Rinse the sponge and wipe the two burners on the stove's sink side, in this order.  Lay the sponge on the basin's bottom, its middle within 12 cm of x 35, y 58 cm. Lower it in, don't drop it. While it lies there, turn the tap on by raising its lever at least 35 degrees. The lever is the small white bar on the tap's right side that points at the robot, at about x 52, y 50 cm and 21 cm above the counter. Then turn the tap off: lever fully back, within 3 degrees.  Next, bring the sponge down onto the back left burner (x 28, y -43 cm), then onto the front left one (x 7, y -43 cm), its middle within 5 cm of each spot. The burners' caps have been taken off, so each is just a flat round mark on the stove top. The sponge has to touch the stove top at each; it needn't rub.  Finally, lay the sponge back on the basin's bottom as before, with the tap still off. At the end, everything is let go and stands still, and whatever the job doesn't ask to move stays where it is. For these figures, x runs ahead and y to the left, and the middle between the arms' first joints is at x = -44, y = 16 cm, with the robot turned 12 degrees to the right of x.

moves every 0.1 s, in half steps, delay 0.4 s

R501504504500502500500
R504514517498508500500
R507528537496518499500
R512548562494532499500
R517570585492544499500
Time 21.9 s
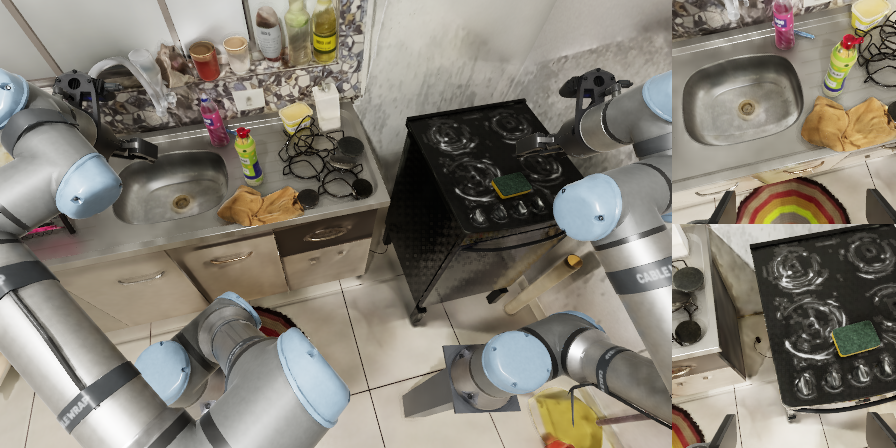C559 R608643383498587549600500504088 L400642374497588548600502502087

R524592606492556497500
R531614621493566495500
R537636630493574493500
R545654635497582492500
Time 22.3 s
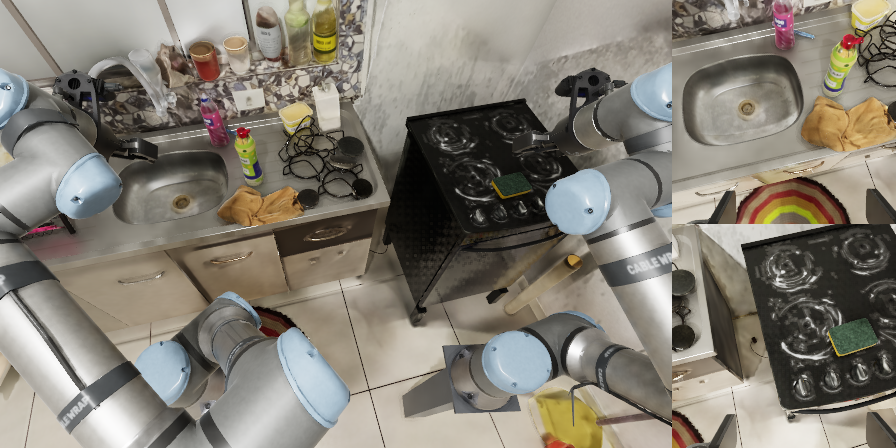C559 R609646386501588547600500497088 L400642374497588548600502502087

R551670634499586490500
R556684626504590488500
R561692617508590485500
R565698603512588483500
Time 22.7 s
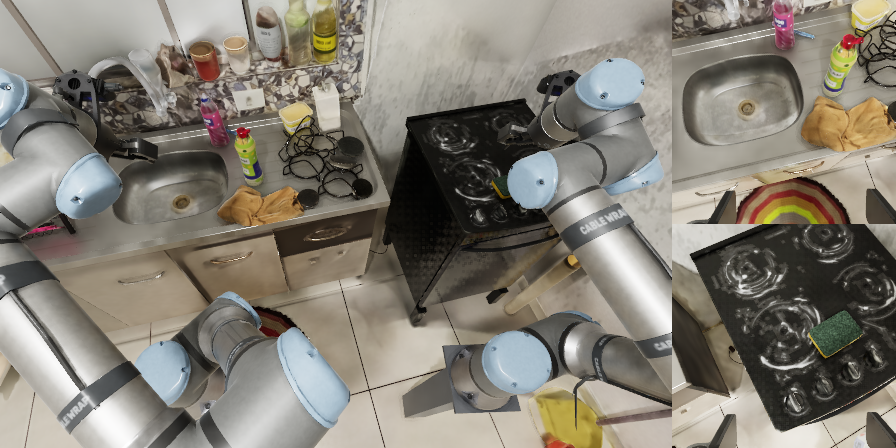C559 R612656398512589543597499476088 L400642374497588548600502502087

R567698589515584480500
R567692573519580478500
R565682559521572479500
R563670545521566479500
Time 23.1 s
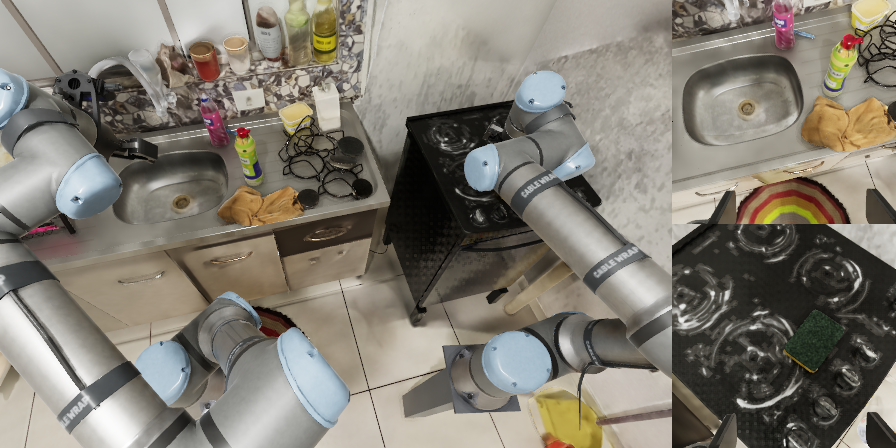C559 R618680416533588534579494439088 L400642374497588548600502502087

R558652532521556481500
R552630521520548483500
R543604514518538486500
R531576508513526490500
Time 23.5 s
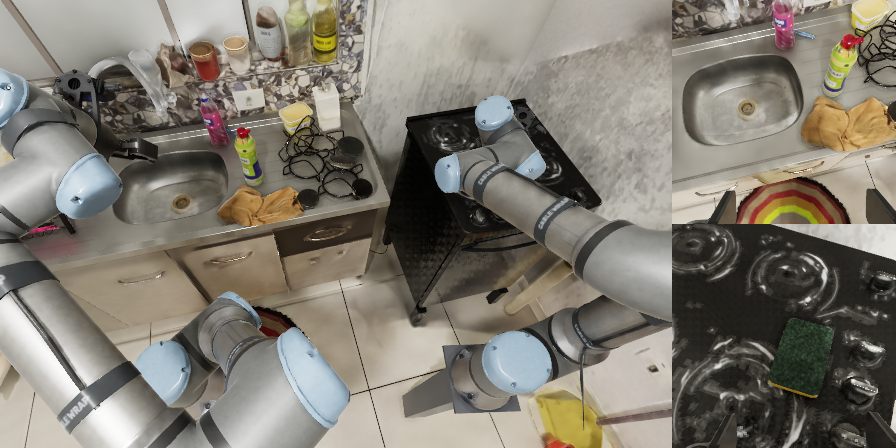C559 R626703426550583526554494416088 L400642374497588548600502502087

R520548503509518493500
R512528502505510495500
R506514501503506496500
R504508501
